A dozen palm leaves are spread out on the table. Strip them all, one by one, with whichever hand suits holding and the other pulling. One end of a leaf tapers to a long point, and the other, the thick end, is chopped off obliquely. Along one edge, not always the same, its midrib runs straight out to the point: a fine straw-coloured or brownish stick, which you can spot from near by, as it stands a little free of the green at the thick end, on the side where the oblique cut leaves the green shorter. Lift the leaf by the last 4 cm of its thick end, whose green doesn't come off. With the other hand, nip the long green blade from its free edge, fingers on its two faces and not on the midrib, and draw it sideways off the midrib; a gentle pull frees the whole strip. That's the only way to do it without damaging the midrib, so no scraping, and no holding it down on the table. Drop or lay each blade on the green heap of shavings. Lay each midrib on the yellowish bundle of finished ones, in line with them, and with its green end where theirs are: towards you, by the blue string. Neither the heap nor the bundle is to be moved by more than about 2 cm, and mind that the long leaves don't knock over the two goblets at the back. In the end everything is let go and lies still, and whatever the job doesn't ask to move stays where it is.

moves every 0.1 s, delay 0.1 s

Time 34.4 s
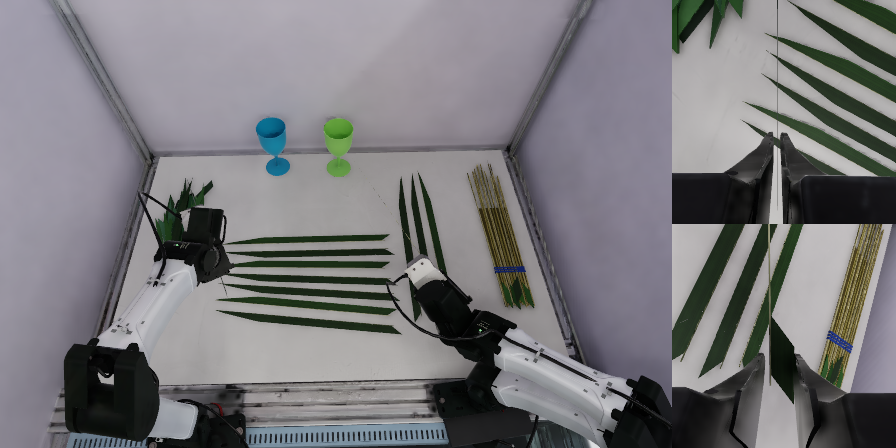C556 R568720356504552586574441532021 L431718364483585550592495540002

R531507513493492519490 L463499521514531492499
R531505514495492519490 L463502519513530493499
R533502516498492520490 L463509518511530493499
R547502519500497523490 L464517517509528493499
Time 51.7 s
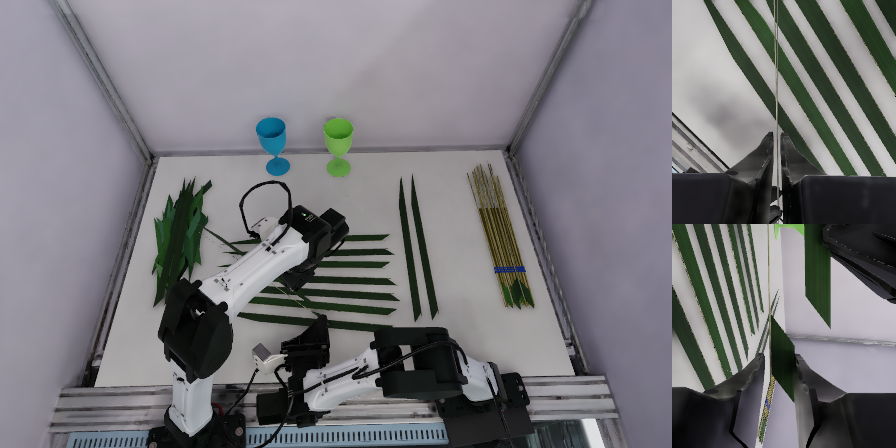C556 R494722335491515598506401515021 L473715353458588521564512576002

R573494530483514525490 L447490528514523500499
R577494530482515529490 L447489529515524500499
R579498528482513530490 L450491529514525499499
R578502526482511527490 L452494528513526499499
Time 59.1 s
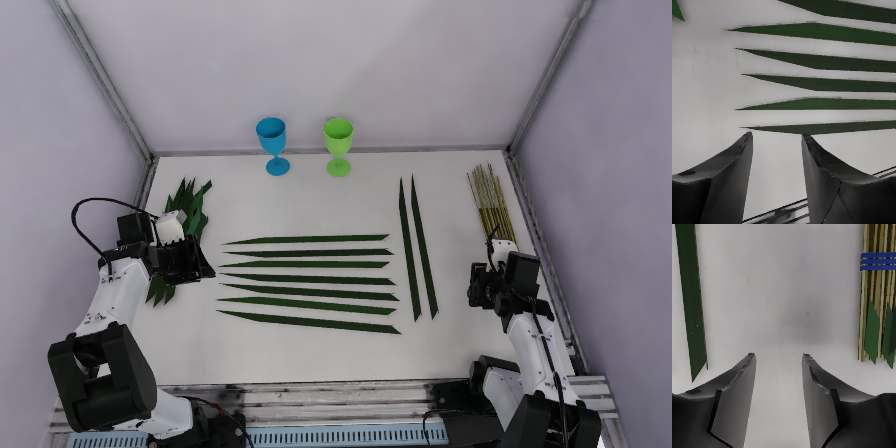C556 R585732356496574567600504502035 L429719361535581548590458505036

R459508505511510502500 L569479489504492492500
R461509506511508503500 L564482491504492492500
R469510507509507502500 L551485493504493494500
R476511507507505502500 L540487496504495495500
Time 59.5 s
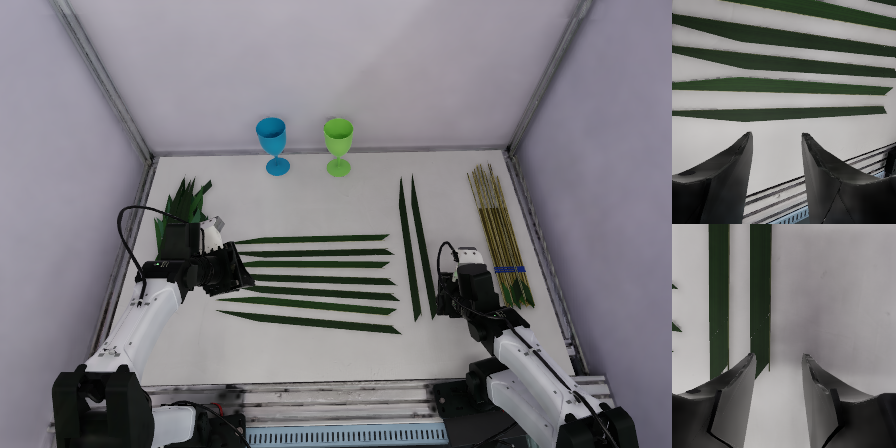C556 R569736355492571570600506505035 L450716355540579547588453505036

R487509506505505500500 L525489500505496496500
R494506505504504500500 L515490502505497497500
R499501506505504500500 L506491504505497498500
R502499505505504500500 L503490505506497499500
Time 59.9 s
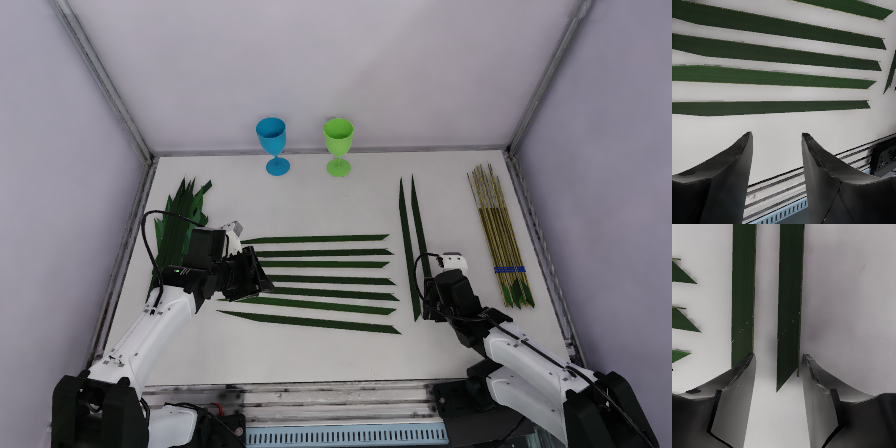C556 R562741354492571570600506506035 L461715352542578546586450506036

R503499504504503499500 L501489505506498499500
R503499504504502499500 L501489505506498499500
R503499504504502499500 L501490505506498499500
R503499504503502499500 L501490505506498499500
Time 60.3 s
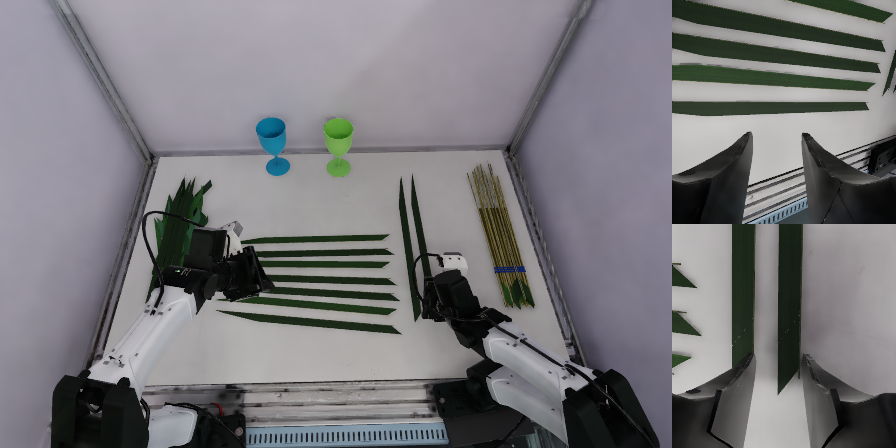C556 R562741354493570571600506504035 L462715352541578546586450508036

R503500503503502499500 L501491505506499499500
R501499502 L500494504504499499500
L500498502
hold
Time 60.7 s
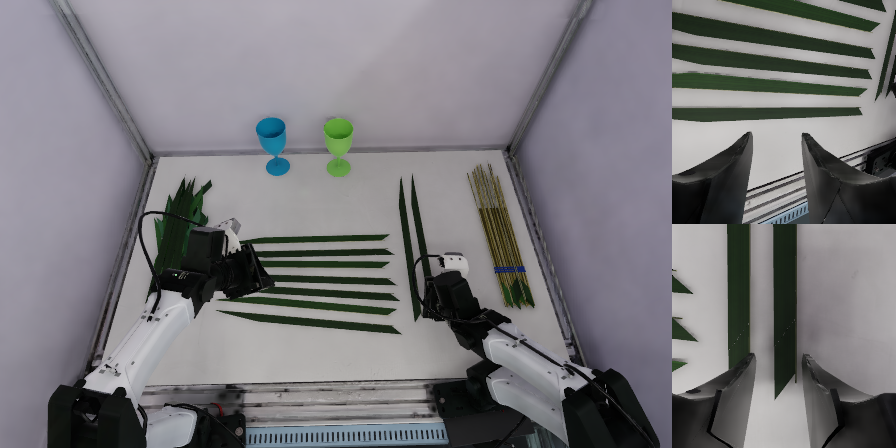C556 R562741355495568573600505503035 L462712353542575551586449506036

hold
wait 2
R500504498498499499500
R501508496496499498500
R502511495494499498500
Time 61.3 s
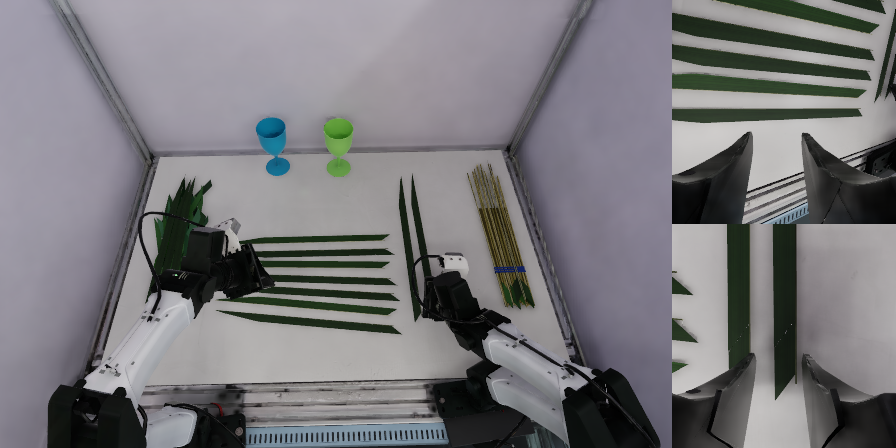C556 R562741355495568573600505502035 L462713353541575551586449506036

R502513494494499497500
R501511494494499498500
R500509495495498498500
R501508495496499498500
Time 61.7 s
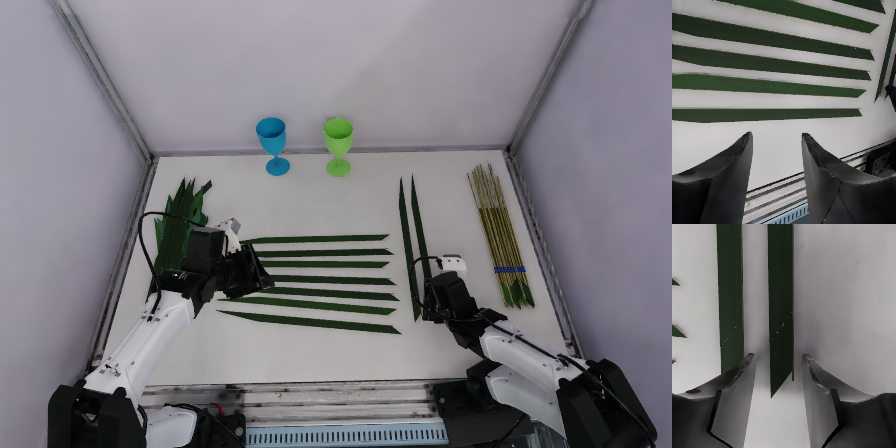C556 R563744354497571570600502502035 L462713353541575551586449506036

R501508495496499498500
R501508495495499498500
R502510494495499498500
R501508495496499498495
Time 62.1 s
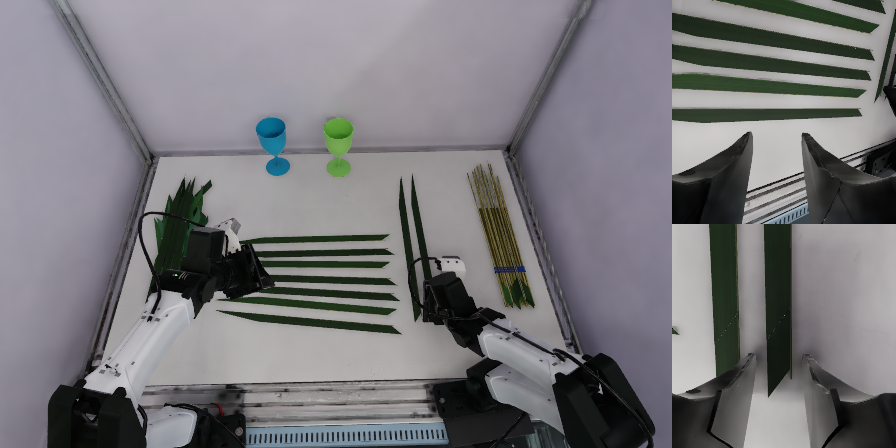C556 R563745353498573568600501502035 L462713353541575551586449506036

R501507494496499499495
R502507494495499499493
R501507493495498499493
R500507493495498499493
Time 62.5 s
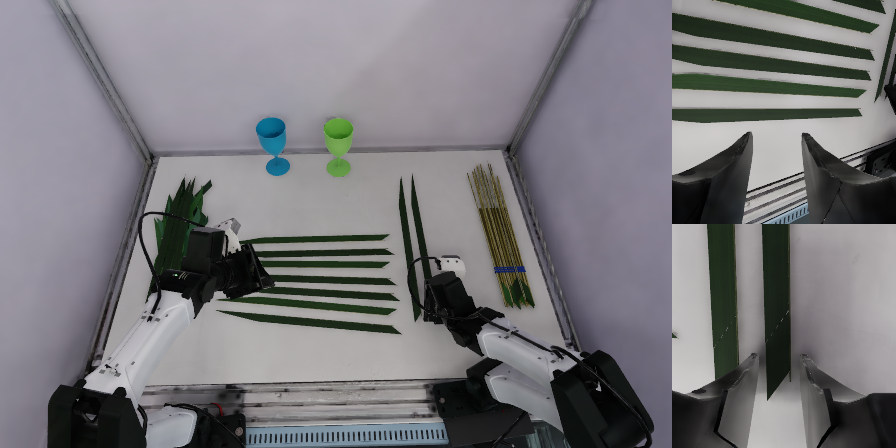C556 R564745354499573569600500502029 L462713353541575551586449506036

R499507493495497499493
R499507493495498499493
R500507493495498499493
R500507492495498499493
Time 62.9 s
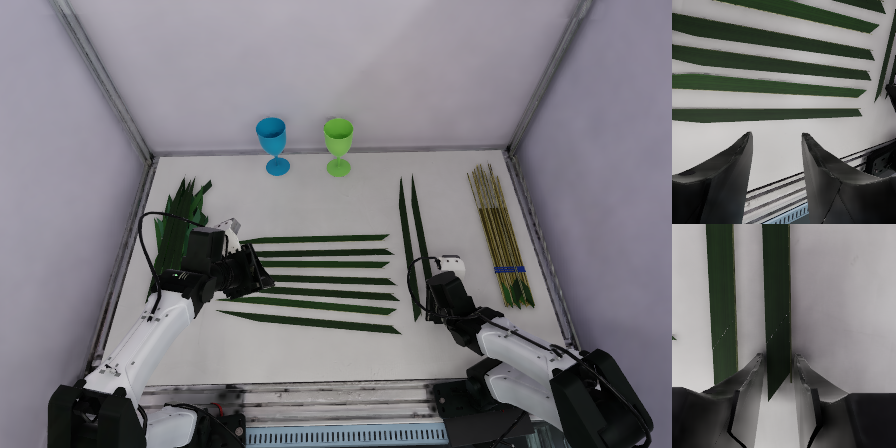C556 R564745354499573569600500502022 L462713353541575551586449506036

R501507492495499499495
R501507492495498499495
R503498492500499499506 L507499504501499497521
R504490492505500500500 L514497507502498494521
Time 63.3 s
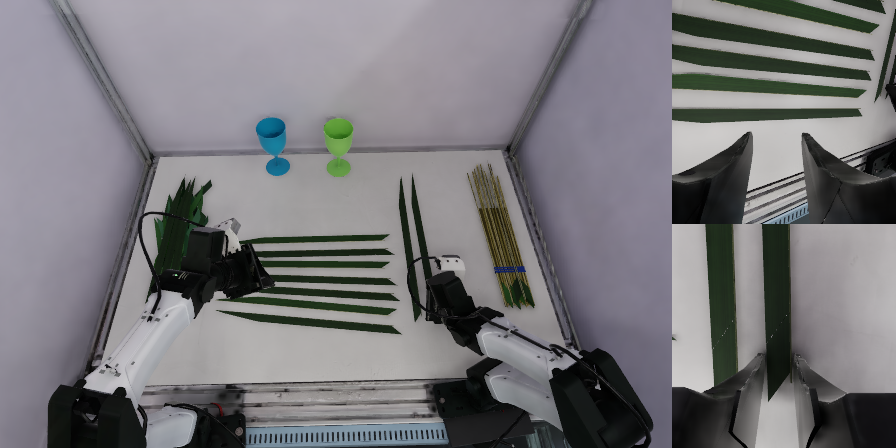C556 R564745354499573569600500502021 L462713353542575551585448506039

R505485479503502501500 L525496510503497490515
R505482470500504502500 L534494514504497486500
R484470468501506512500 L540493516504496483500
R464459469502507521500 L543493517504496481500
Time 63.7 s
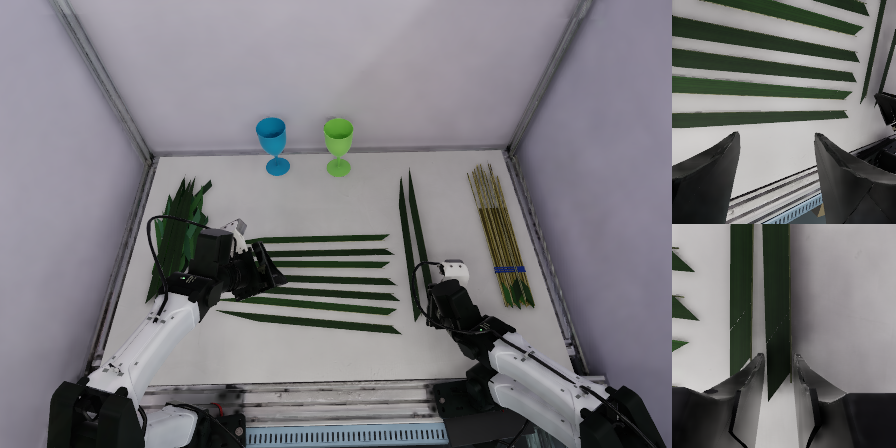C556 R562740349493568573600505504021 L468712354546572553582443507056

R441455472500504526500 L545493517504496481500
R430458476497503528500 L546492517504496480500
R425467483494503529500 L545494517505496482500
R419470490493502531500 L544496517505496483500
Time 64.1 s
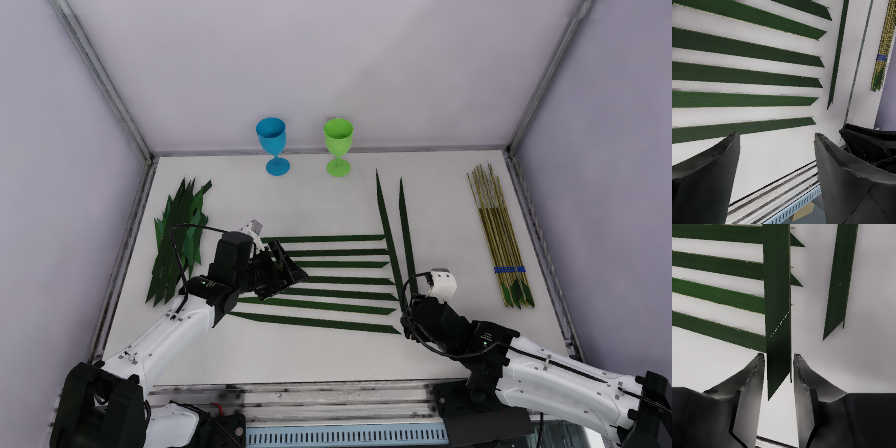C556 R541729338471565570595528513021 L481713356555564555572431508056

R418470500495502532500 L542501516504497486500
R416467506496501534500 L540506516504497489500
R429470509497501530500 L534508514504497492500
R441475510497500525500 L527510512504497495500
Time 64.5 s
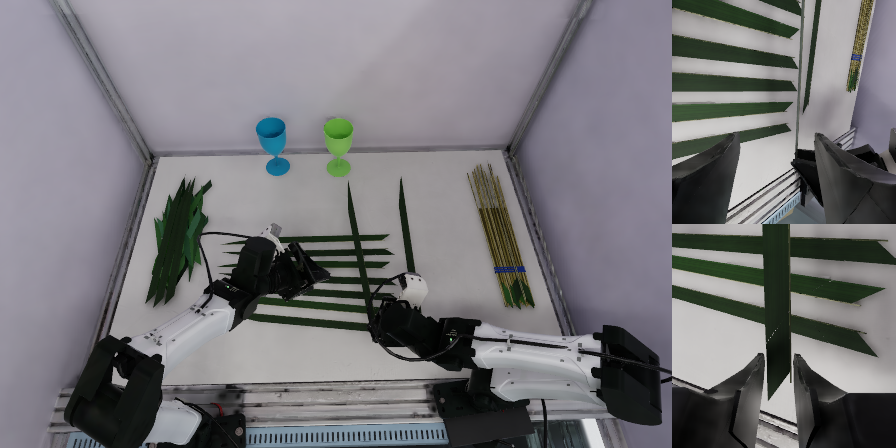C556 R524729336461566565590543510021 L492716357561558555564424509056

R460479509498500518500 L523510511504497497500
R472483509499500513500 L521509511504497498500
R481483507500501510500 L519510510503498498500
R486483508501501508500 L516509509502498499500
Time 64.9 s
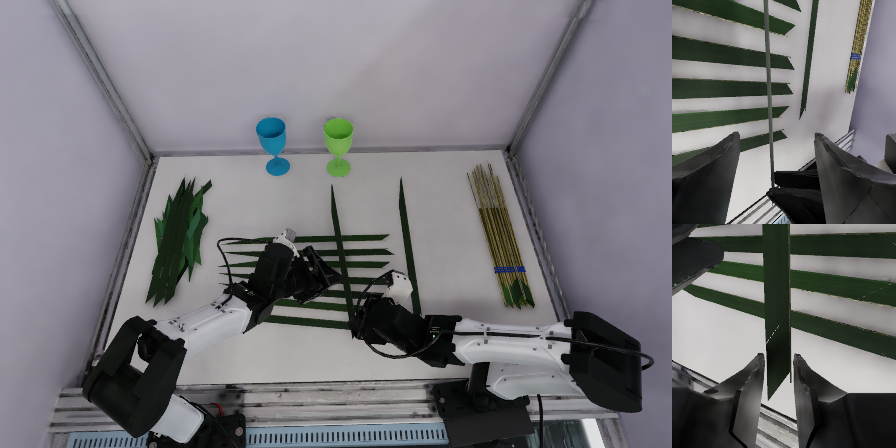C556 R513728337452563562583556508021 L501722357562556554563423509056

R489483507501501507500 L512505509502498499495
R490483507502501506500 L509501508503498499495
R490484507502501506500 L507497509503499498493
R491484507502501506500 L505495509504499498493
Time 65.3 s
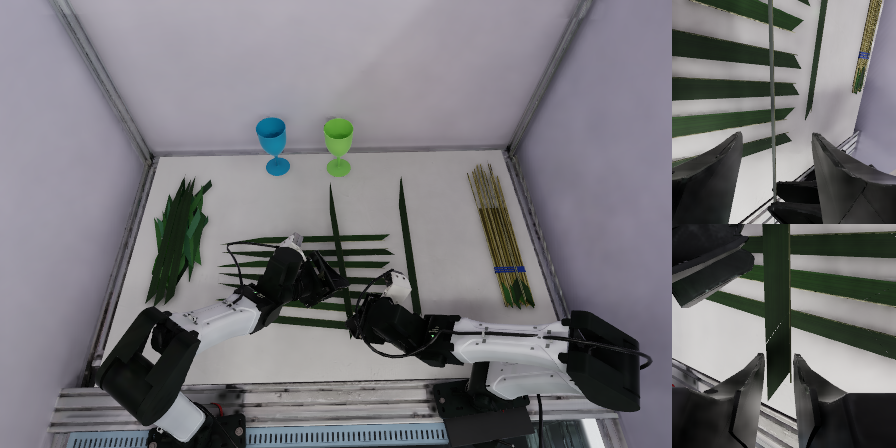C556 R512728337451562561582557507021 L503725357562558553563423510052

R492486507501501505500 L504495509503499498493
R495491505501501503500 L504495508503499498493
R497496502 L504495508503499498493
R499499499 L504496508503499499493
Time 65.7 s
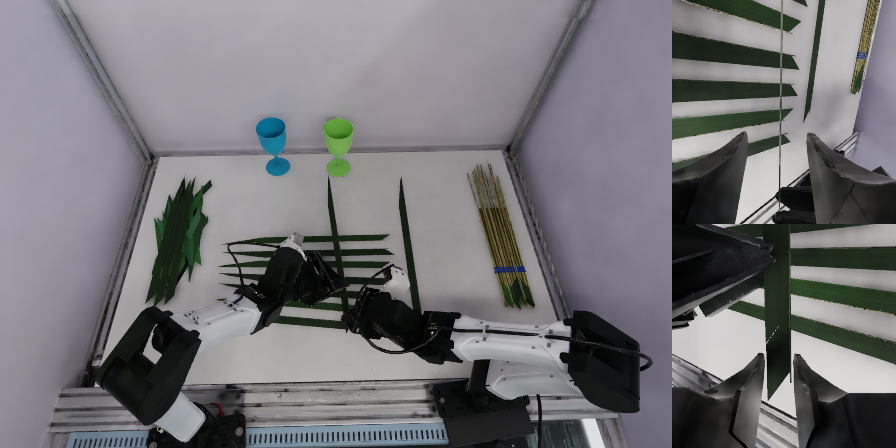C556 R510724339449559563579561507021 L504725357562557554563423509043

R501501499 L504496507502499499495
R501502499 L503496506
R501501499 L502494505
R501501499 L502493505
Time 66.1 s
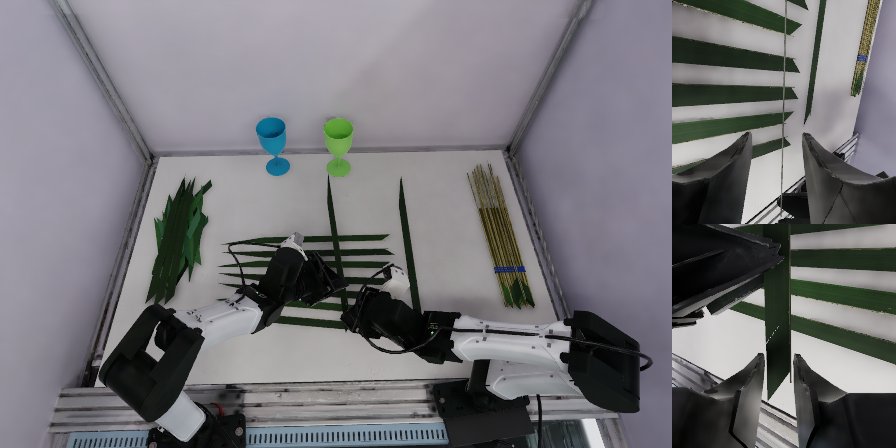C556 R509724339449558563579561507021 L504726358562557554563423509037

L502493504
L502494503
L501497502
hold
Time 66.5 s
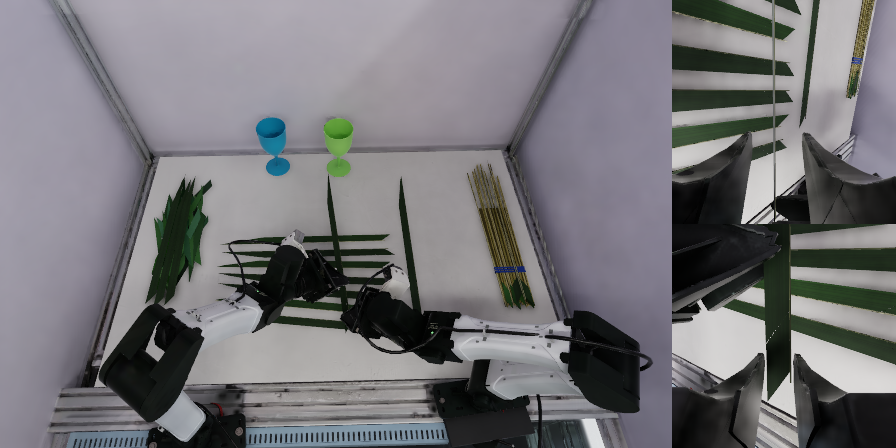C556 R509724339449558563579561507021 L505724359562555555562422508037

hold
hold
hold
hold
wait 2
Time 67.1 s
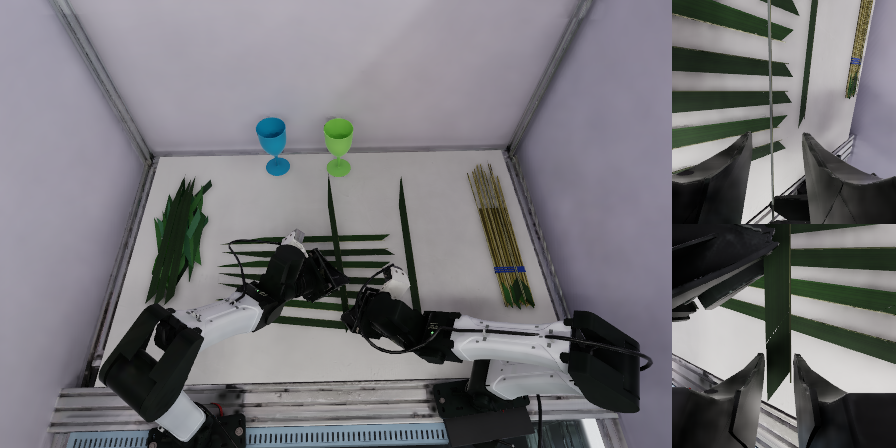C556 R510724339449559563579561507021 L505724359562555555562422508037

hold
hold
hold
R500500500500500500490 L500502498500500500482
L499504497499500501482
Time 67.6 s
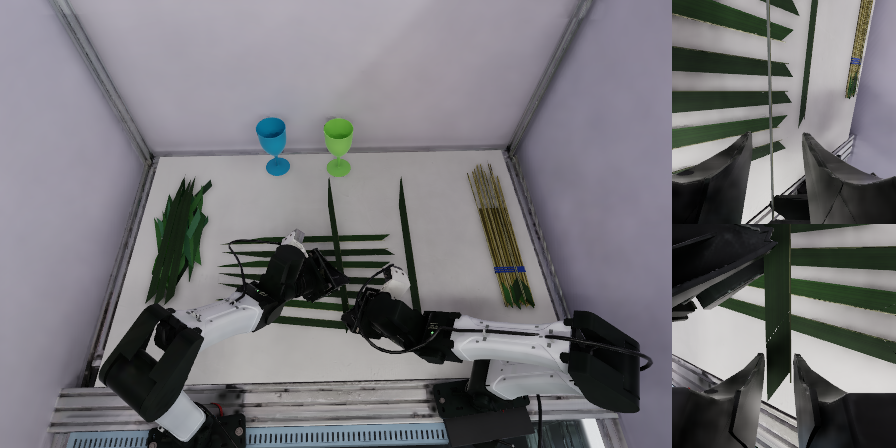C556 R510724339449559563579561507021 L505724359562555555562422508034

L499504497499500501469
L499504498499500501481
L499504498499500500489
L501501498
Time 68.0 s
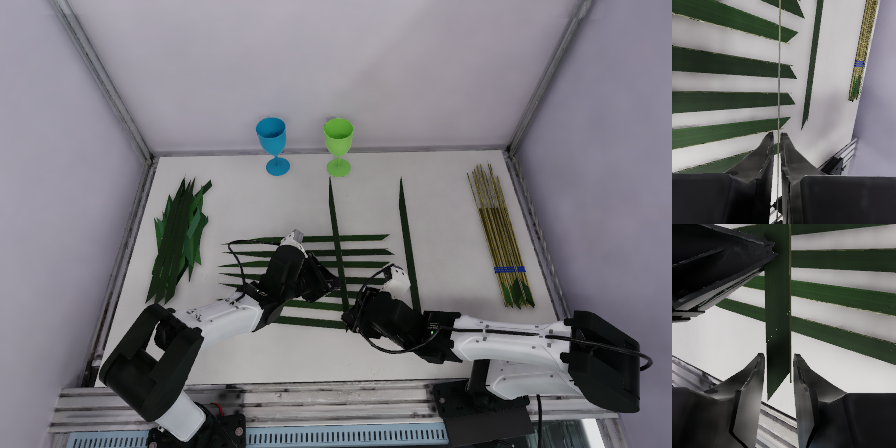C556 R510724339450559563579560507021 L504725359561556556563423509002

L501501498
L501501498
L497500496499502500499
L493499494498503500499
L485493493498503501499
L478488491498504502499
R516504500501498494490 L461489487501506507499
R535510502503497487490 L446492485504507511499
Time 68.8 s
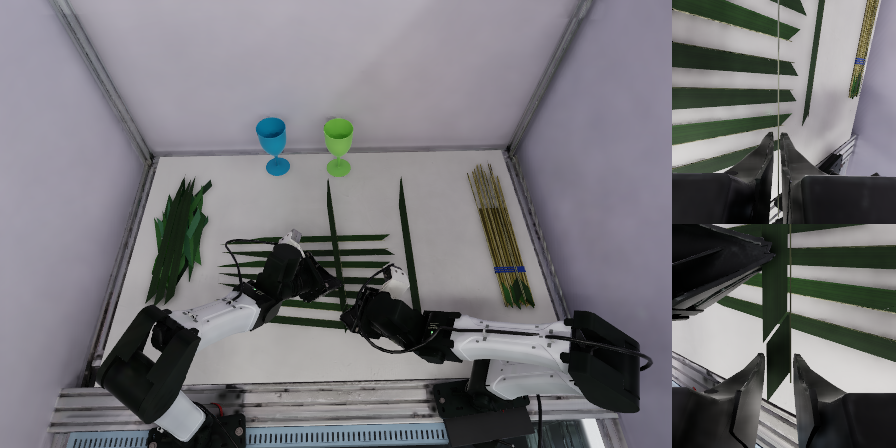C556 R509724339449559563578562506021 L503724359561557555563423510002

R559513504504495480490 L430499482505508516499
R577517507504495476490 L419508478504509520499
R586517508505493475490 L416514476502509521499
R589518506504491474490 L416516476502510521499
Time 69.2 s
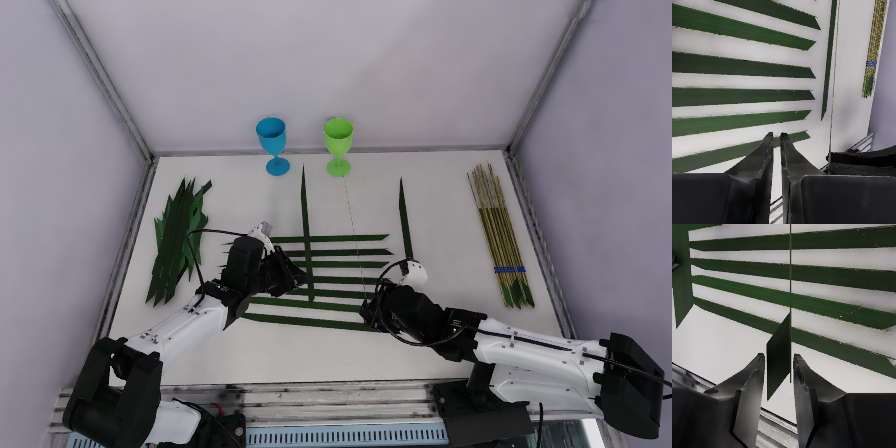C556 R523721342454559566584554510021 L482718360556559558571429503002

R587517508505490475490 L418516478501510521499
R583515509505489476490 L420516481500510520499
R580515511504489476490 L422516485500510520499
R576514513504489477490 L423510492501510519499
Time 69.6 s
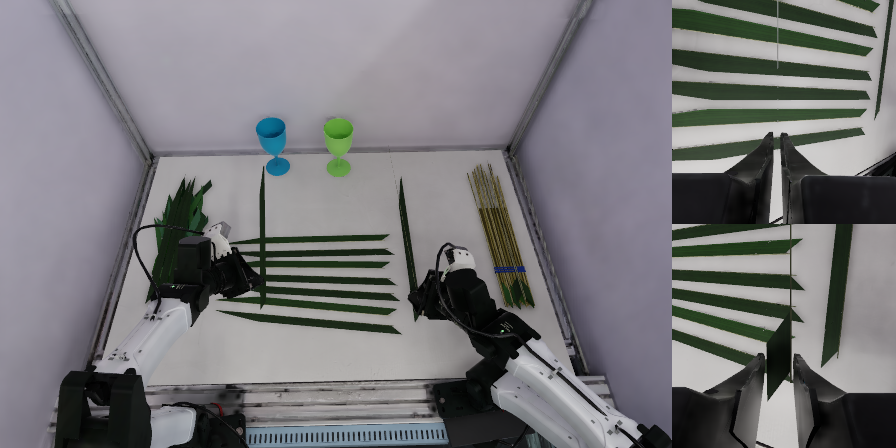C556 R552719350468559574592538510021 L455721359545567560582443502002

R577513516504490476490 L424505502502510519499
R577507521506490477490 L424507508502509519499
R580504524506492476490 L426514512500508518499
R584500530507494476490 L427517514499507517499
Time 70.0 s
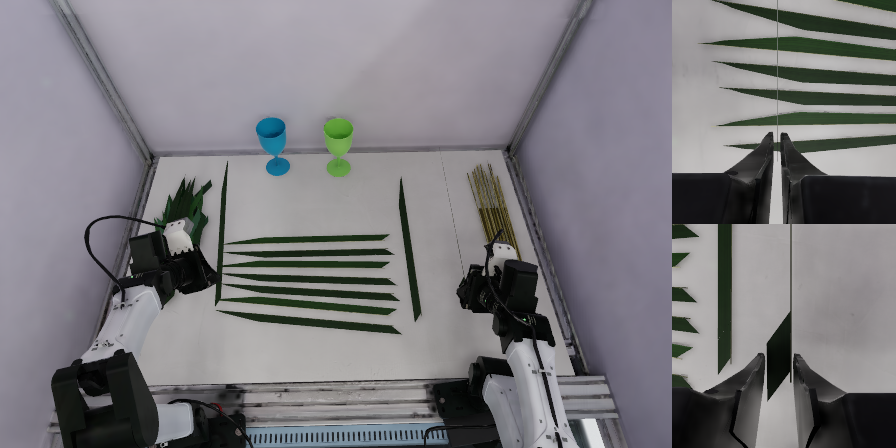C556 R581724354487565575599517502021 L429722363533572561591459500002

R579501532507495478490 L435519519498506514499
R576503531506496479490 L441521522497504512499
R558508525505496485490 L458522519497503508499
R544509521505497489490 L469522515496503505499
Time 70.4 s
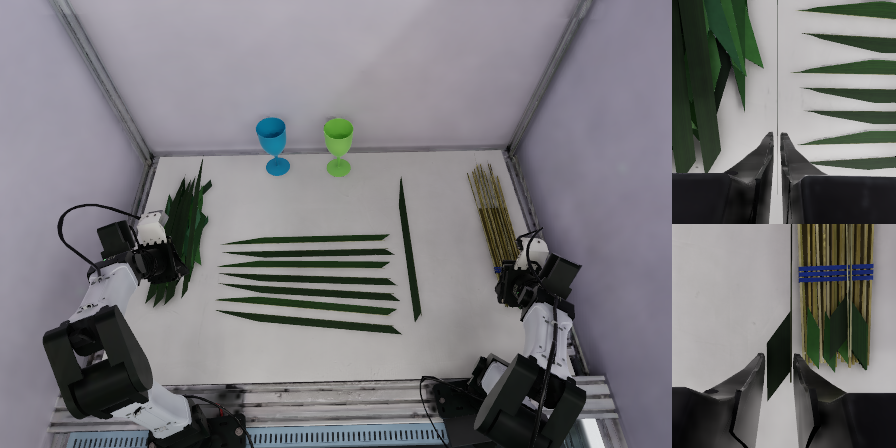C556 R603730359499570571600503498021 L410727370525576560595469499002

R525509515504497494490 L482517507497502503499
R514508510503497497490 L487511504498502502499
R507502508504497498490 L492505500
R505499506504497499490 L493502499
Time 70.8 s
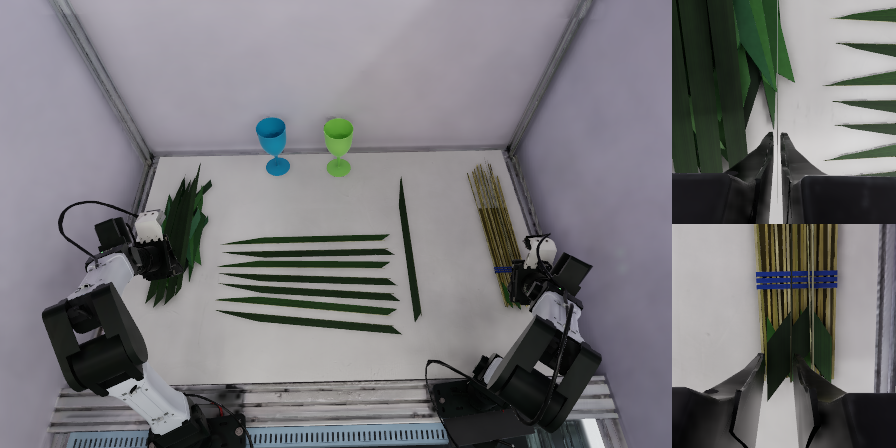C556 R613735362504571570600496499021 L404734374524579557596472499002

R503498505504498500490 L494500499
R501498504503498500490 L495500498
R500499504503498501490 L495500498
R500499504503498501490 L495501498
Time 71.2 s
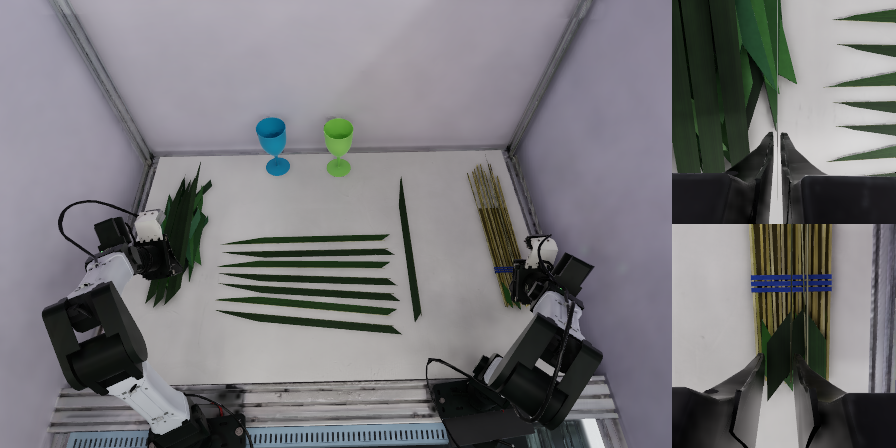C556 R614735362504570571600495499021 L403734375524579557596472499002

R500499503 L496501497
L498502497
L501502497
L502501497
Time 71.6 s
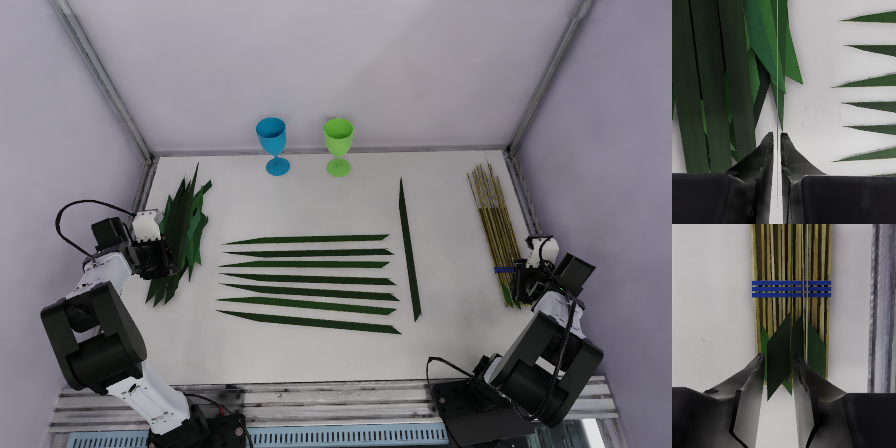C556 R614734363502568573600496500021 L402734375523579558596473498002

L502501497
L501501498
R500501499
hold
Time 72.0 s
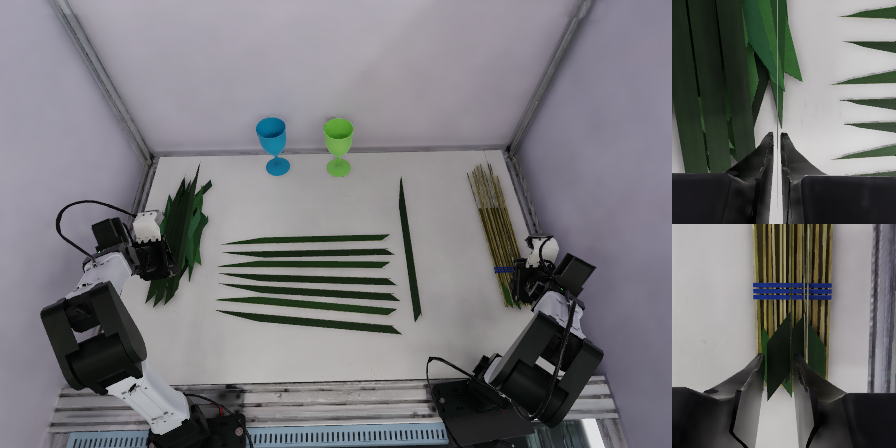C556 R614734363502568573600496501021 L402734374523579557596473498002

R500502499
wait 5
R499508497497500502490 L501507499498500499499
R497515496495500503490 L502514498496500498499
R496517495494500504490 L502517497495500498499
R496515495494500504490 L502517497495500498499
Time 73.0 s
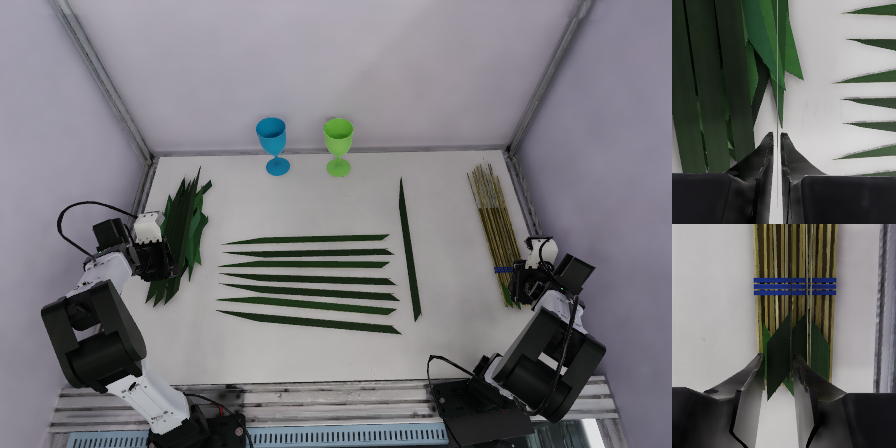C556 R613737363500570571600499501021 L402736374524580555596472499002

R498509497496500502514 L502509498498500499516
R498505498498500501507 L501503500499500499516
R499502499499500500505 L501500500500500500514
hold
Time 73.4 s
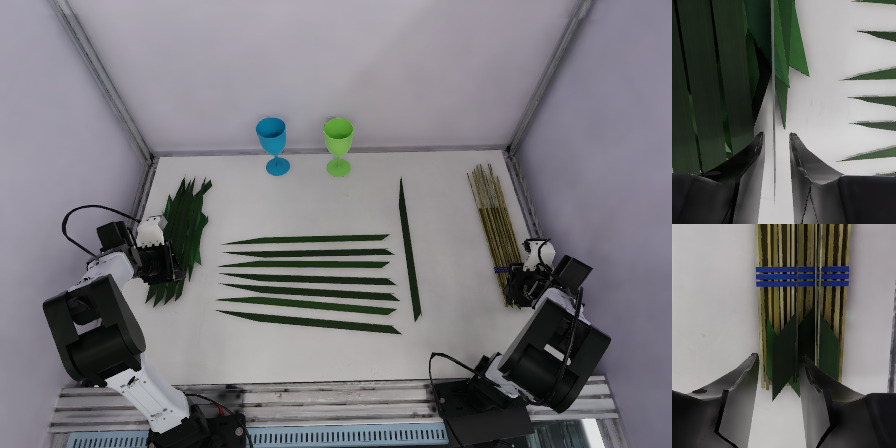C556 R613740362498573569600502501030 L402740373525581552596471500016

hold
hold
hold
R499502494492501500500 L501500500500500500510
